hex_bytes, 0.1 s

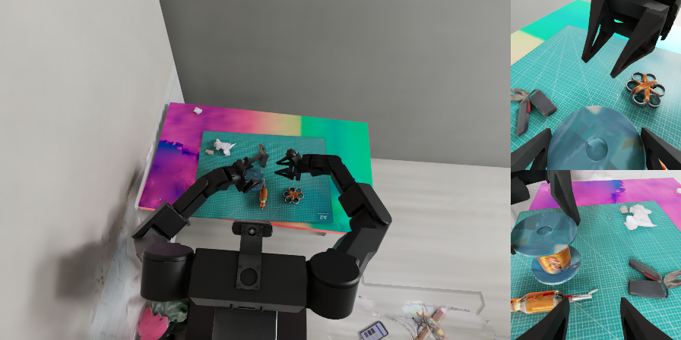R 119 1103 665, -88 45 17, 19 -1 98, 43. L 22 1092 625, 78 48 40, 45 0 -89, 74. Camera 1228, 2 86 51, 100 -2 0

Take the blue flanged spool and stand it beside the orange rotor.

7FB84882E7317BB87D8E377D7C07958CD7F878A5D5
